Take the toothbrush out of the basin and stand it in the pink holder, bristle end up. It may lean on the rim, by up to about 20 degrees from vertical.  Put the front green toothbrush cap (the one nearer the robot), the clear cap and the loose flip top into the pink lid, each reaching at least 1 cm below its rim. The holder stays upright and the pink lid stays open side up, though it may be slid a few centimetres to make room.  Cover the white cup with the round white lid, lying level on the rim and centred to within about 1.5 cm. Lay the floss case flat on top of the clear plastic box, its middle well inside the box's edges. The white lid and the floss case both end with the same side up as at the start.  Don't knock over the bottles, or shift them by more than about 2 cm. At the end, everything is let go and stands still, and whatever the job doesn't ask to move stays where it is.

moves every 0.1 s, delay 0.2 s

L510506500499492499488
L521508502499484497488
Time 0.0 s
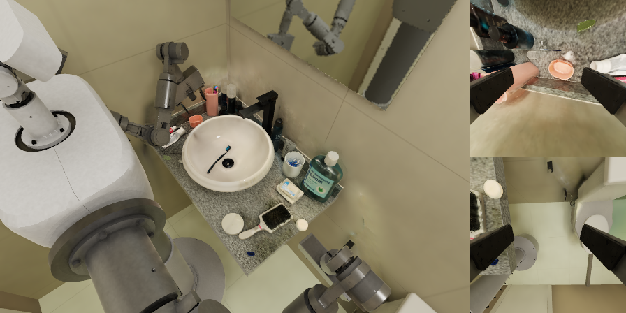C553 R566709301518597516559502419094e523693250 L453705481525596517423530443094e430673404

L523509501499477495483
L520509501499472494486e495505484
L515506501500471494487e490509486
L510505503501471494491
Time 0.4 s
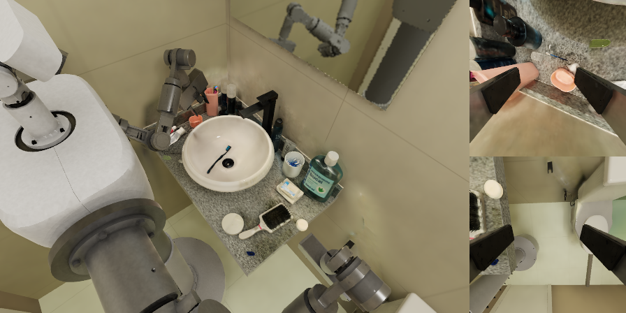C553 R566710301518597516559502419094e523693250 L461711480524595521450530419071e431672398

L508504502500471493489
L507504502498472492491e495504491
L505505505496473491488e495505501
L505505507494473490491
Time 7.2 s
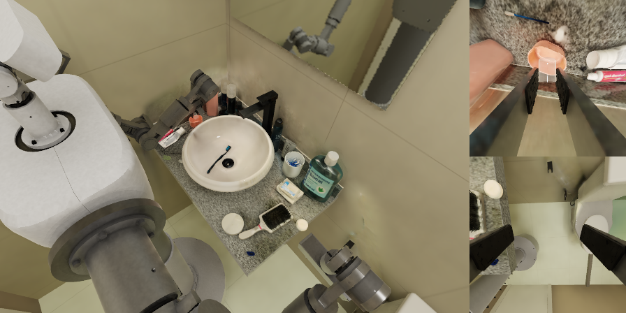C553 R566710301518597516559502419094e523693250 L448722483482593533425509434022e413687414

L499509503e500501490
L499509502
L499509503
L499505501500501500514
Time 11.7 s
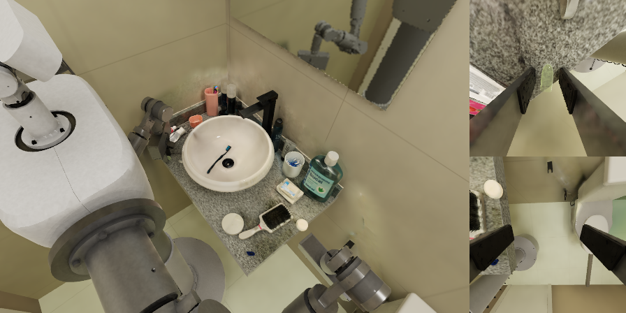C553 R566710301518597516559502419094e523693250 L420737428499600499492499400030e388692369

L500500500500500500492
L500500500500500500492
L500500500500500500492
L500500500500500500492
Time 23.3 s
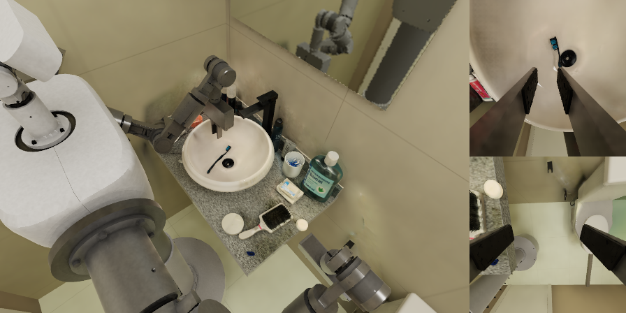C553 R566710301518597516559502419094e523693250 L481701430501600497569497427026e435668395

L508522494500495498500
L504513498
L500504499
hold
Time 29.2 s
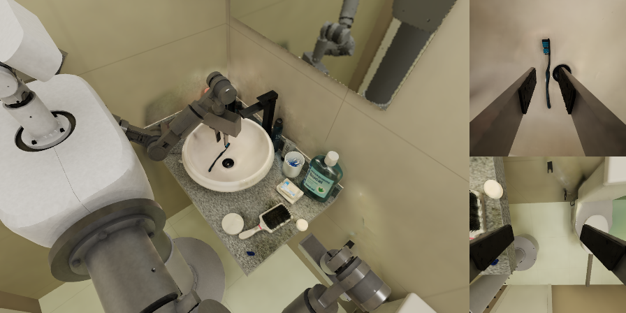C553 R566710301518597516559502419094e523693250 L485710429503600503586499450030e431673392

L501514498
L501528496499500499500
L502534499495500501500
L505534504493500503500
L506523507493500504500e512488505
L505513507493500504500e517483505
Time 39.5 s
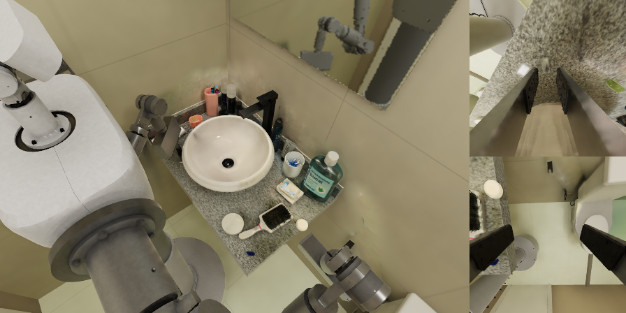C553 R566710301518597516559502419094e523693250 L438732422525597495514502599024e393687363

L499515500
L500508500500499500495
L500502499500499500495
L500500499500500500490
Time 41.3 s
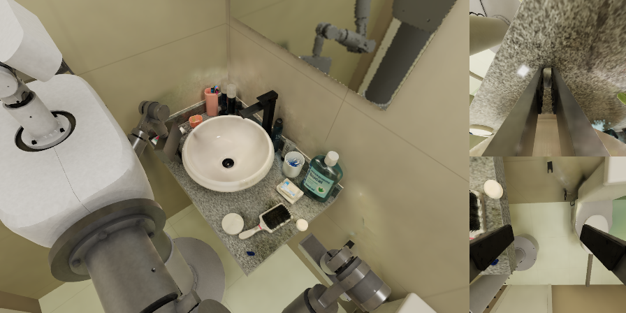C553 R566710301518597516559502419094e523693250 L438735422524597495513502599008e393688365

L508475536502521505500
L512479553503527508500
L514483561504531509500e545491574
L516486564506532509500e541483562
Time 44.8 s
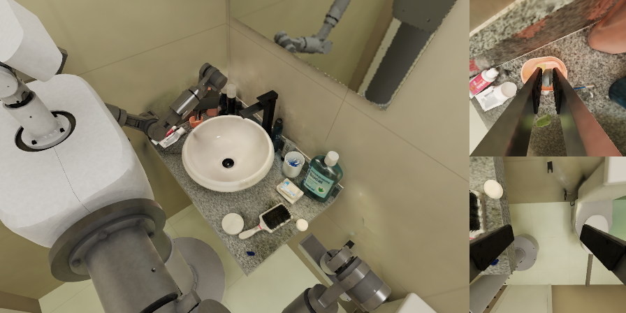C553 R566710301518597516559502419094e523693250 L451728483477596514594518528013e423678419

L500475494
L493473489
L488470485
L489477487
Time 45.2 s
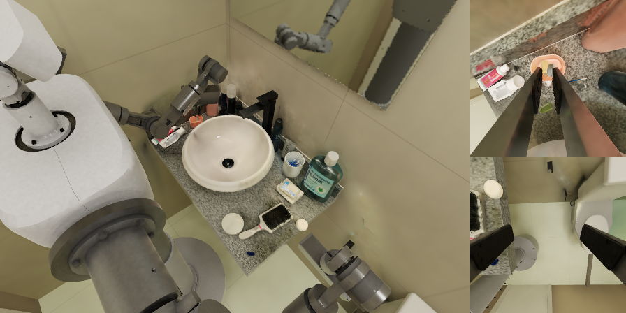C553 R566710301518597516559502419094e523693250 L451717481477596514594518528013e426676419

L492484491
L497492496
L500498499
hold
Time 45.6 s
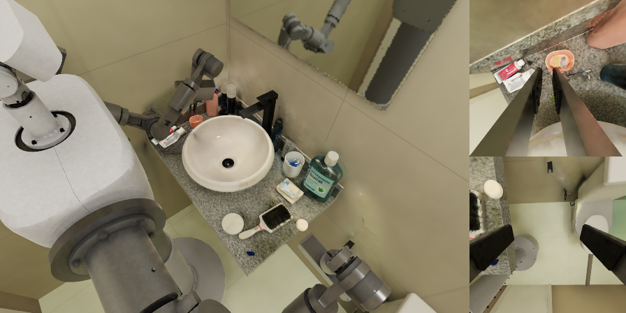C553 R566710301518597516559502419094e523693250 L447709477478596514594518529013e426676418

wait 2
L504513507498501491506
L509526513496502482506
L508530514496501482508
L507528512496501484506
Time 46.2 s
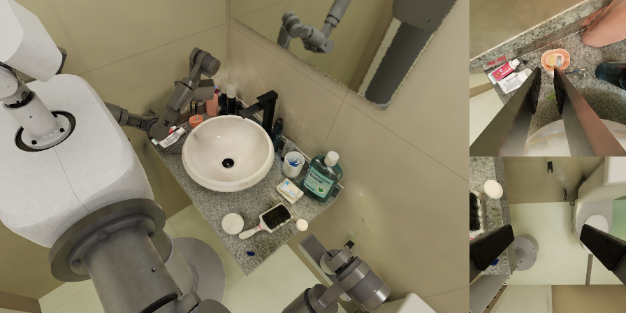C553 R566710301518597516559502419094e523693250 L449712478487598512596510527017e425677417

L504523507498500490500e499502489
L501518504499500496500e505497486
L502515500
L501514501
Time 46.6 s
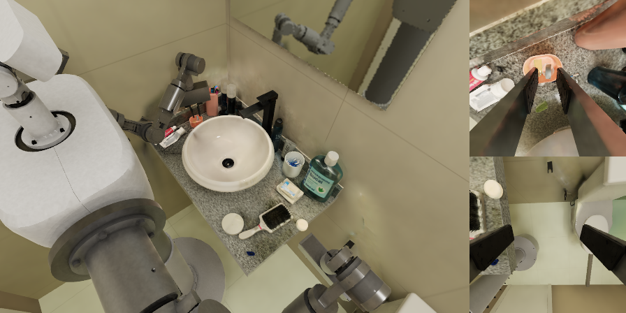C553 R566710301518597516559502419094e523693250 L452724483506599508596492526024e421681415

L500508501500500500495
L500502500500500500495e503498496
L500500500500500500492e504497497
L501500500500500500492
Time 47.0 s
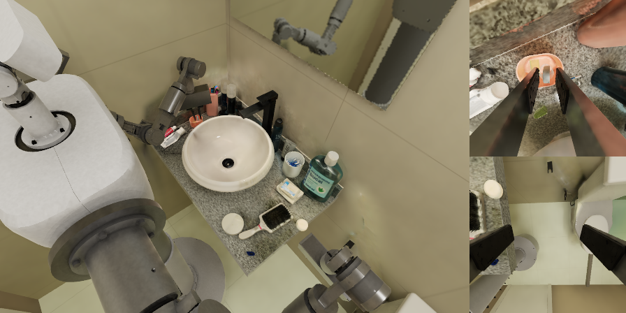C553 R566710301518597516559502419094e523693250 L452728483506600508596492526020e421681413

L501500500500500500493
L500500500500500500494
L499500500500500500495
L500500500500500500495
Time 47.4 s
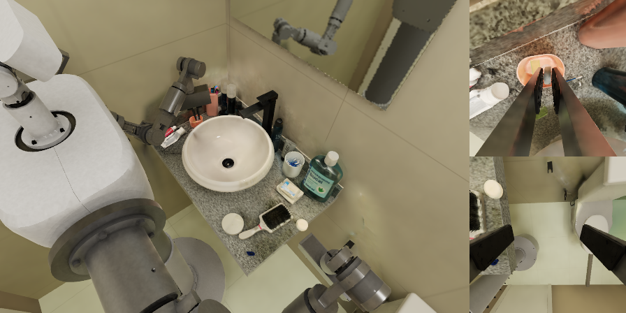C553 R566710301518597516559502419094e523693250 L452728483506600508596492526008e421680413

L500501500500500500495
L500500500500500500495
L500500500500500500506
hold
hold
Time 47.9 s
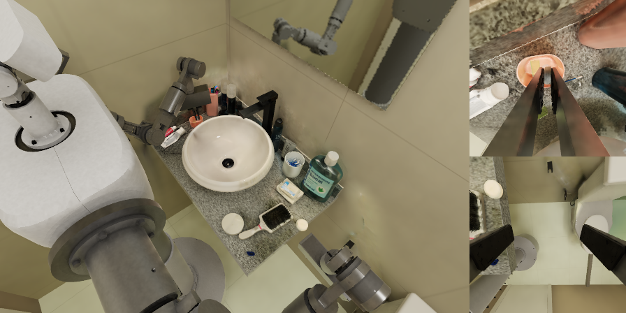C553 R566710301518597516559502419094e523693250 L452728483506600508596492526008e421680413

hold
L495499499499497502500
L489498498499495505500
L489500498499495506500
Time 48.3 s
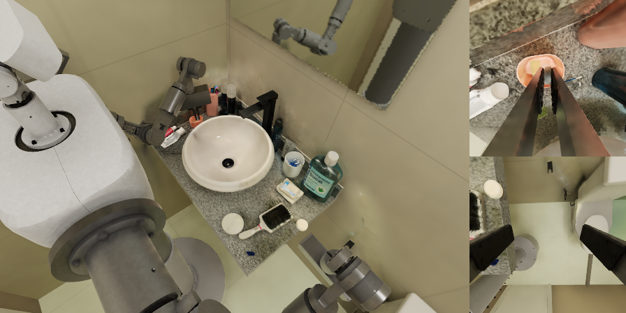C553 R566710301518597516559502419094e523693250 L451728483506600508596492527008e422680413

L490504499498495506500
L494507500499497503500
L498508500
L500505500500500500514
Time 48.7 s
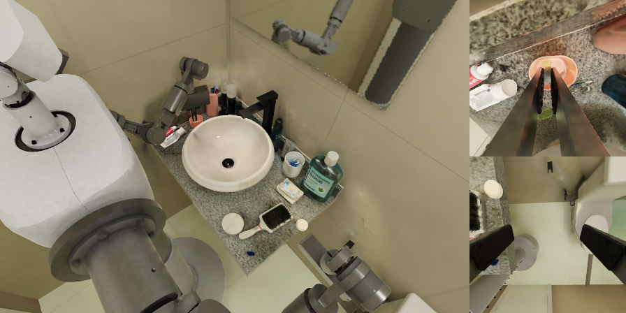C553 R566710301518597516559502419094e523693250 L448729482497600505594501533008e422679413

L500501500500500500506
hold
hold
hold
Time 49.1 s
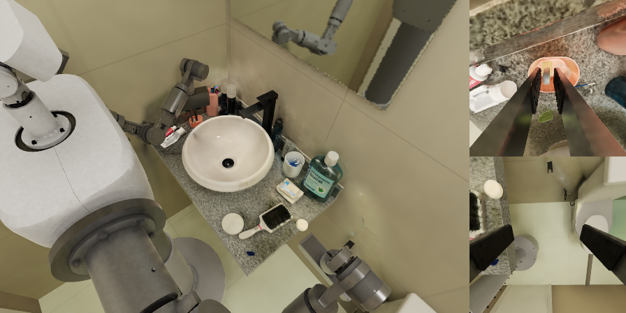C553 R566710301518597516559502419094e523693250 L447730482497600506594501533014e422680413

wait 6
L500491500
L500481500
L500475498
L499474496
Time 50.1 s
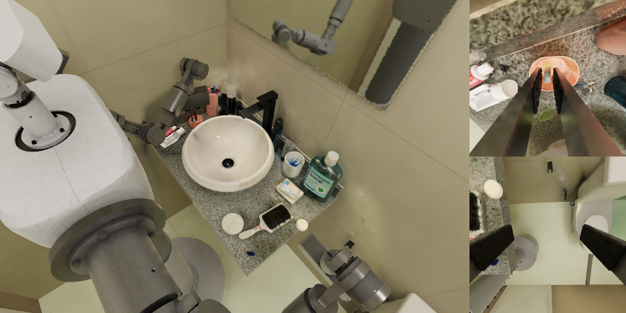C553 R566710301518597516559502419094e523693250 L447727482497600506594500534014e423679414

L497471491
L496468486
L497474488
L498482491
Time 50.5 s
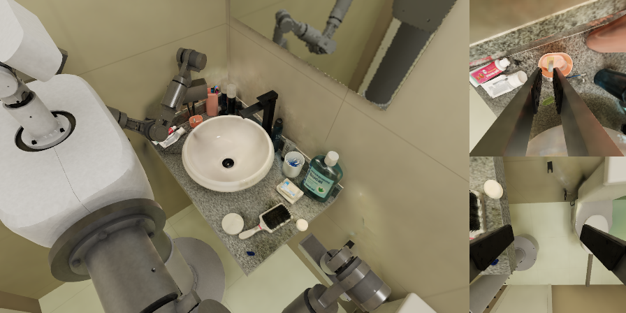C553 R566710301518597516559502419094e523693250 L446714479497600506594501534014e426676414

L499492496e499501504
L500498499e497502505
hold
hold
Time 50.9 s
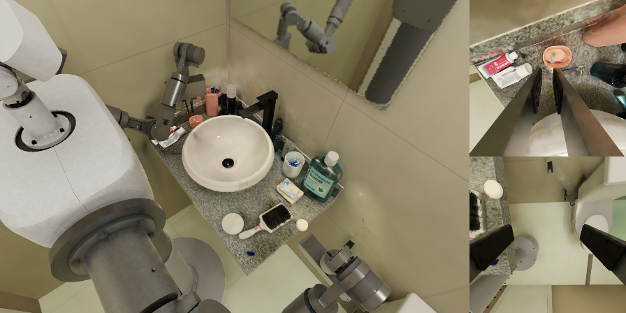C553 R566710301518597516559502419094e523693251 L446709476498600506594500534014e427675414

hold
R500504517499504500494
R500509533498508501494
R498511550498509501489
R498512560499509501491
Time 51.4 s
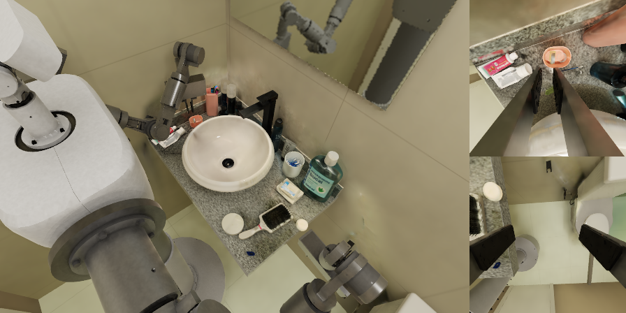C553 R566711305518597514555501416090e523693255 L446709477498600506594500534014e427675415

R497512564500508501489
R497511563500507501491
R498513559498511503485
R498516554497516506487
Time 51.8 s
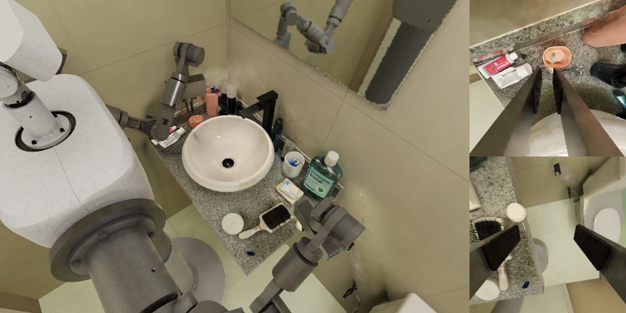C553 R565717332518598509542501409074e519690276 L446709477498600506594500534014e427675415

R499518534498510504494
R499519515499504502500
R500512504
R500503501
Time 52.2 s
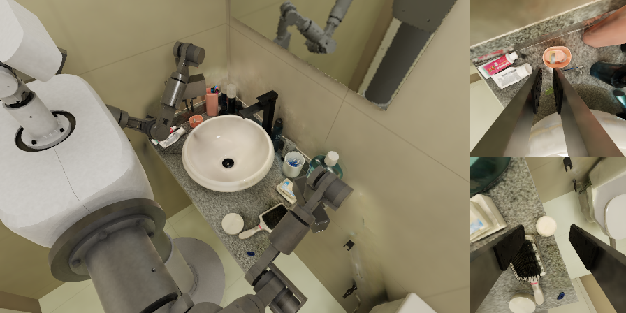C553 R565725347514599504527500404061e517686290 L446709477498600506594500534014e427675415

hold
hold
R502511501
R504522503
R502522501
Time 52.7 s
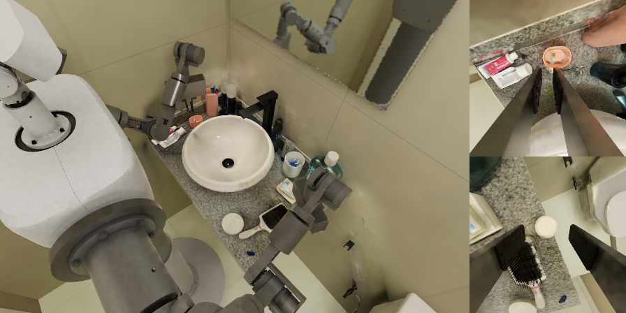C553 R565727348513599504527500404060e516686290 L446709477498600506594500534014e427675415

R500518500
R500515500
R500514500
R500509500500500499494
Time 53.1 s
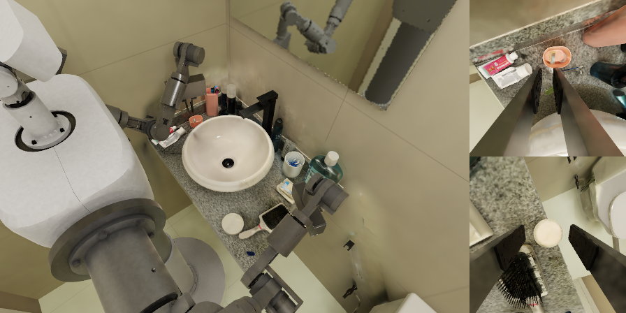C553 R566735349513599504527500404060e514687288 L446709477498600506594500534014e427675415

R500503500500500499494
R500500500500500500488
R500500500500500500488
R500500500500500500488
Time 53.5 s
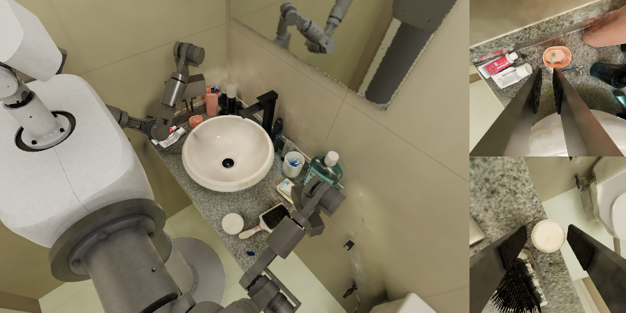C553 R565738349514599504527500404052e513688287 L446709477498600506594500534014e427675415

R500500500500500500488
R500500500500500500488
R500500500500500500494
R500500500500500500494
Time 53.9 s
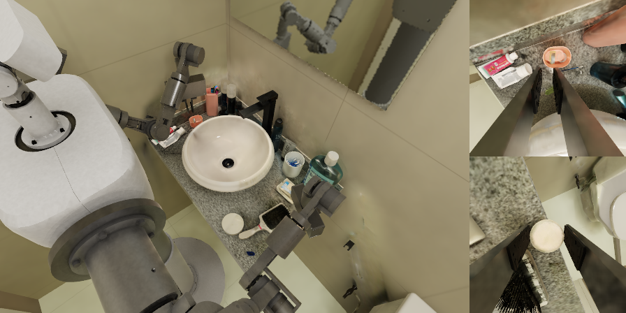C553 R565738349514599504527500404045e513688287 L446709477498600506594500534014e427675415

R500500500500500500494
R500500500500500500504
hold
hold
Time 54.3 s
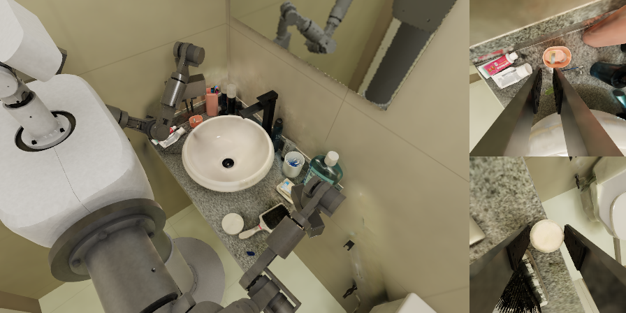C553 R565738349514599504527500404045e514688288 L446709477498600506594500534014e427675415

R500487500
R500474500
R498467511500493500500
R496466520500486500500
R492467535501478500500
R488469545501472500500
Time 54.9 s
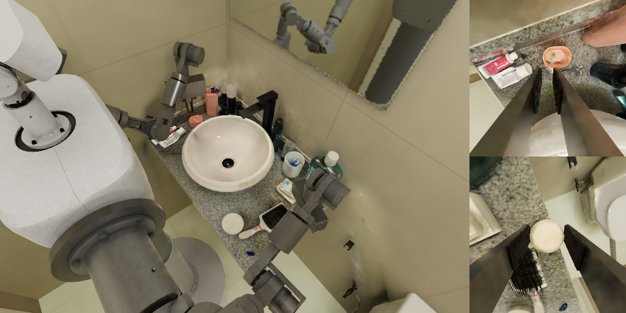C553 R565727351513599504533500406045e517685291 L446709477498600506594500534014e427675415

R484472550500470500500
R483475551500470500500
R487486549501473500500
R492497547501475500500
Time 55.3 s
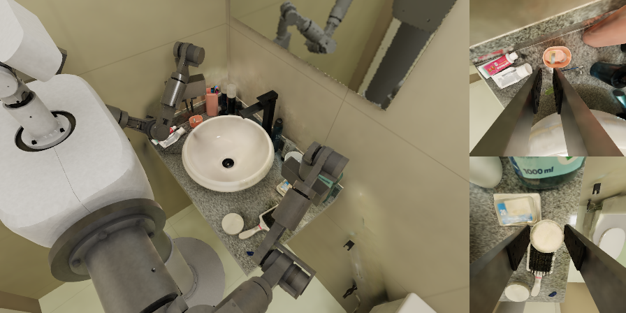C553 R558714372509599510572500431045e522675303 L446709477498600506594500534014e427675415

R496509528500485500500
R499515512500494499500
R499511503
R500503501
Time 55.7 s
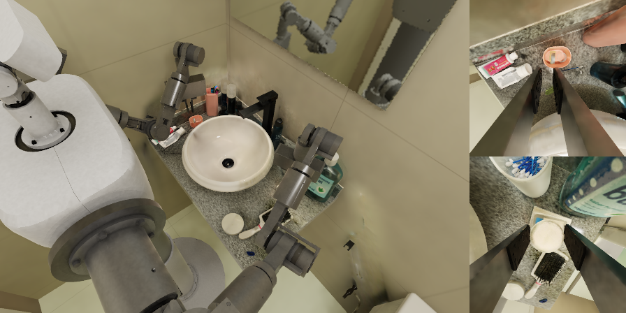C553 R556717385507599513587500450045e523669310 L446709477498600506594500534014e427675415

hold
hold
R501509499
R502518498500501501500
R501518498
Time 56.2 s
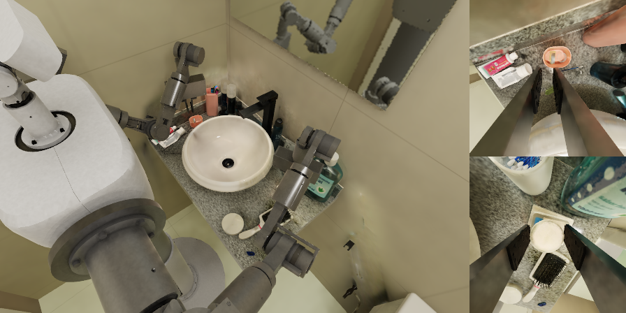C553 R556719385507599513587500451045e523670309 L446709477498600506594500534014e427675415

R500514500
R500513500
R500512500
R500507500500500500515
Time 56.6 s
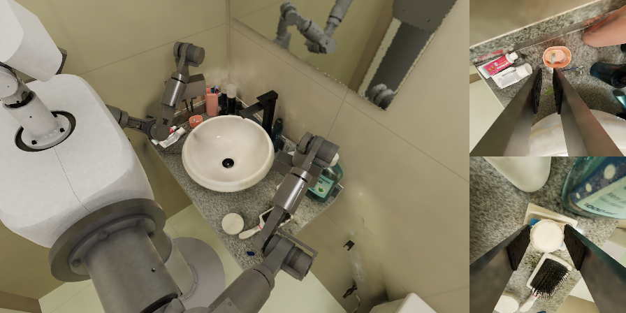C553 R556725385506599512587501450045e522671308 L446709477498600506594500534014e427675415

R499502500500500500515
R499500500500500500506
hold
hold
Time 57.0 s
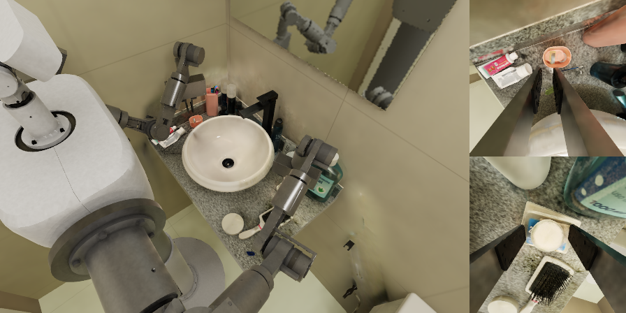C553 R556727385506599512587501450059e522671307 L446709477498600506594500534014e427675415

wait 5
R501488500
R501477500
R501472500
R500471500
R489476492505496496508
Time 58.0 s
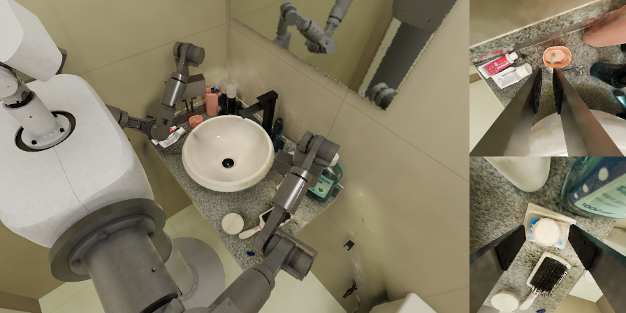C553 R557720384507599512587500450059e522672307 L446709477498600506594500534014e427675415

R478481484510492492508
R462496473508492494508
R453503469506494496506
R449508468503496498505
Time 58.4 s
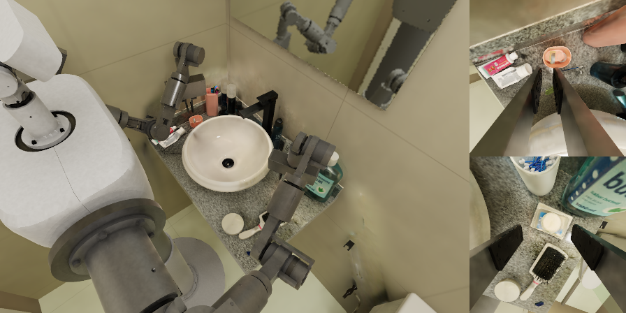C553 R548711379513596524590498457071e518678301 L446709477498600506594500534014e427675415

R448510468e474525471
R448510469501498500505e474522471
R449510469501497499500
R448511470503497499506
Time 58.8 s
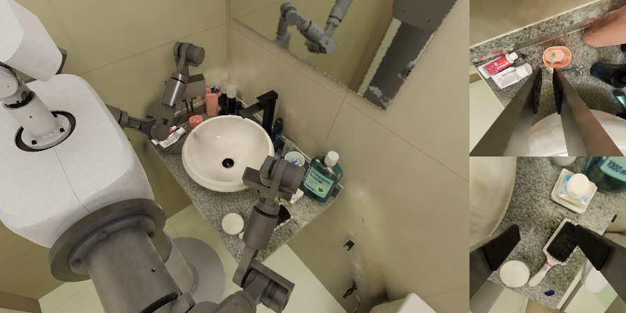C553 R526714366514595528592498461078e505691287 L446709477498600506594500534014e427675415

R448512471505496499505
R452514474510492498510
R456515478515489497509
R472519485510493498500
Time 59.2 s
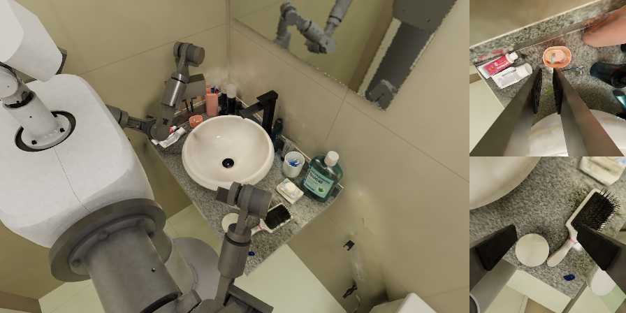C553 R508718355514593535594498467087e494698274 L446709477498600506594500534014e427675415

R488522492503497499500
R497512498
R499504498
hold
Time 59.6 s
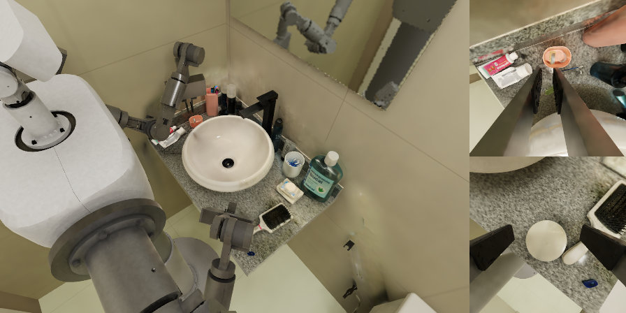C553 R498726350513588546597499475093e486703252 L446709477498600506594500534014e427675415

hold
R499506500500493501500
R499511499500485501500
R500514498500487500500
R500515499501490500500
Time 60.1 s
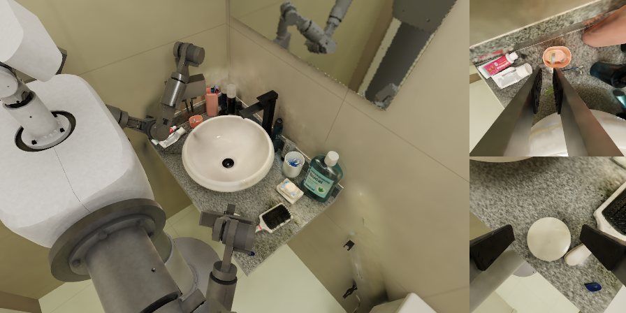C553 R497728350507588548599500486093e489703249 L446709477498600506594500534014e427675415

R500515500500494500500
R500514499
R500513500
R500513499
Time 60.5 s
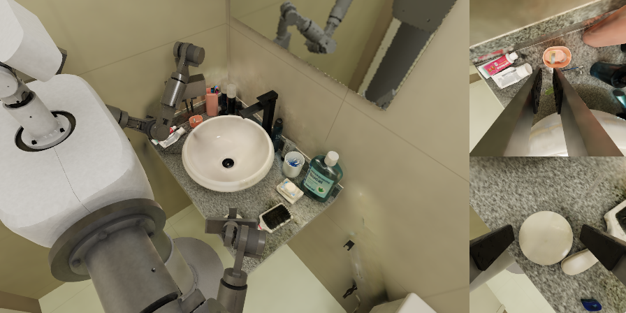C553 R497733350503587549600500495093e493702244 L446709477498600506594500534014e427675415

R500507499500500500493e493500495
R500502500500500501493e494500498
R500500500500500501486
R500500500500500500486
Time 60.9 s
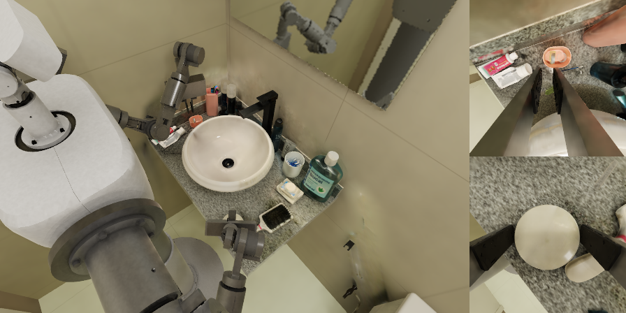C553 R497737350502587548600500495088e492702242 L446709477498600506594500534014e427675415

R500500500500500500486
R500500500500500500493
R500500500500500500493
R500500500500500500493
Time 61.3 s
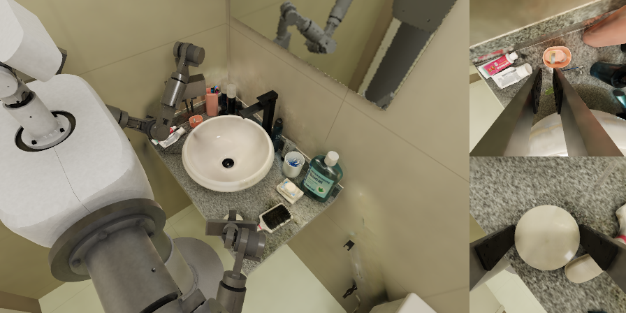C553 R497737350502587548600500495085e491702242 L446709477498600506594500534014e427675415

hold
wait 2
R500487500
R500473500
R510468505501501500490
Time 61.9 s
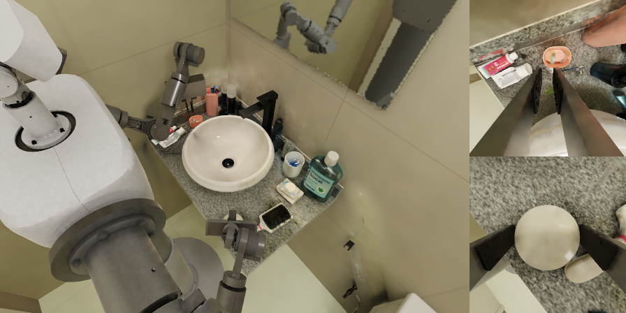C553 R497735349502588548600500496085e492702244 L446709477498600506594500534014e427675415

R518468510501503500490
R534473519500509499490
R546477526500514499490
R550478530500520500490
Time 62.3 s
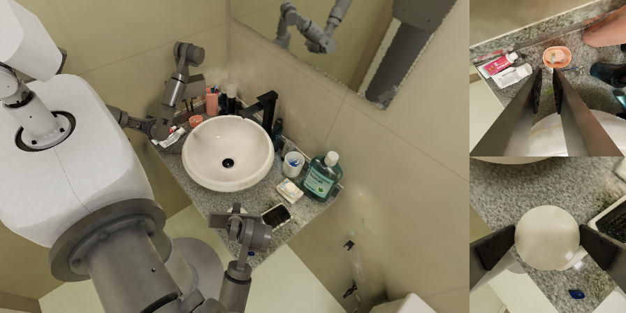C553 R505723353505588548599500489085e496701255 L446709477498600506594500534014e427675415

R549479532500524500490
R548481534501526499490
R547481535501528499490
R545481537500528500490
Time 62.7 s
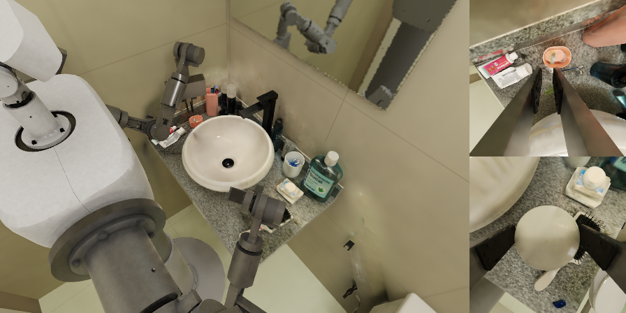C553 R526715366522587543590500456085e501696275 L446709477498600506594500534014e427675415

R543480539500528500490
R539480542501528499490
R535479546501528499490
R527484543500522500490e516460549
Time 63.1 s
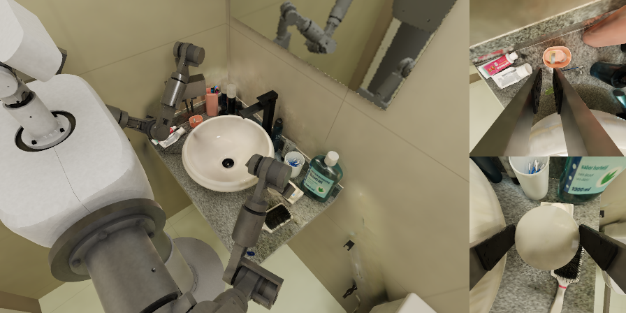C553 R545708382538587530562500422085e503686298 L446709477498600506594500534014e427675415

R521489540500515500490e520462538
R515497531500507499490
R507501525
R503502513
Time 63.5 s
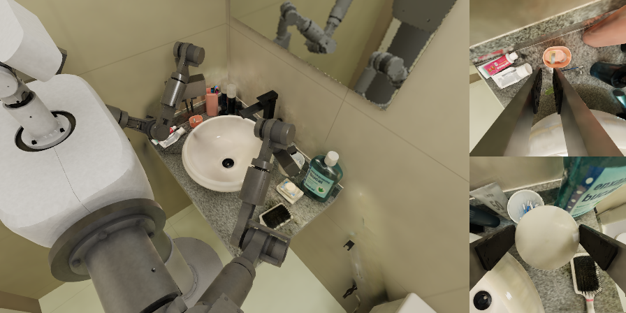C553 R555704398544587521542500409085e507673314 L446709477498600506594500534014e427675415

R501499504e507496502
Re506498500
hold
hold
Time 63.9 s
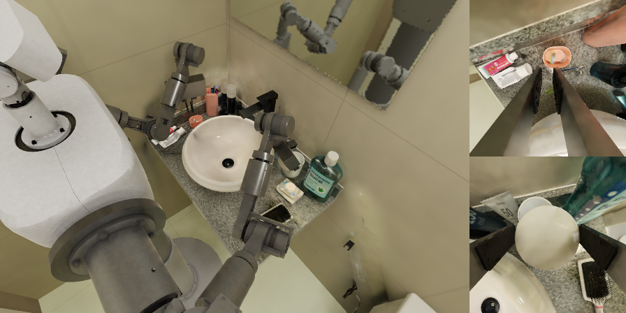C553 R555705402544587521542501409085e508669317 L446709477498600506594500534014e427675415

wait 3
R507504508
R513508517
R515508520
R515508521
